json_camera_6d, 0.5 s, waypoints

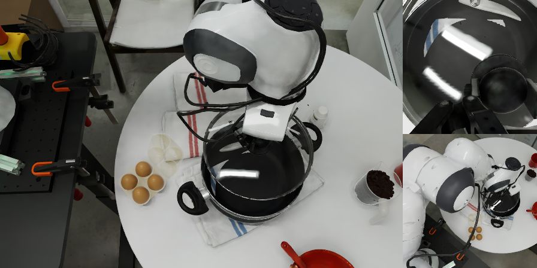R 125 13 639, 4 45 89, 88 -43 18, 46. Camera 765, -2 -46 -89
{"arm": {"position": [0.125, 0.013, 0.639], "rotation": [-0.467, -0.778, 0.419, 0.883, -0.434, 0.178], "gripper": 0.046}}

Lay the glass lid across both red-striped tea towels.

{"arm": {"position": [0.052, -0.175, 0.733], "rotation": [-0.065, -0.885, 0.460, 0.998, -0.068, 0.011], "gripper": 0.006}}
